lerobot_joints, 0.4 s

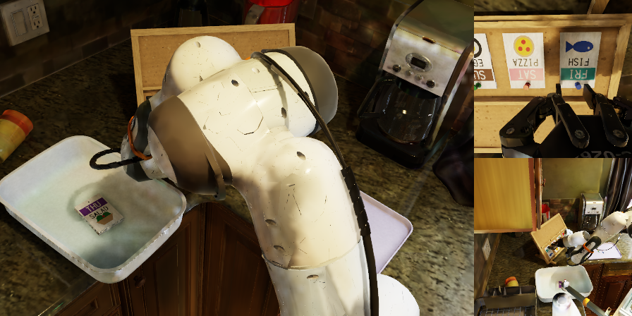R joints 51 28 -27 -124 20 204 2, 691 255 131, 80 14 -58, -17 99 1, 36. Camera -255 192 837, 73 -8 -68, -4 -100 8
{"j1.pos": 51.4, "j2.pos": 27.9, "j3.pos": -27.3, "j4.pos": -124.4, "j5.pos": 19.6, "j6.pos": 203.5, "j7.pos": 1.7, "grip.pos": 43}

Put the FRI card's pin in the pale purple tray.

{"j1.pos": 50.5, "j2.pos": 30.7, "j3.pos": -26.2, "j4.pos": -121.7, "j5.pos": 19.1, "j6.pos": 203.7, "j7.pos": 1.9, "grip.pos": 43}
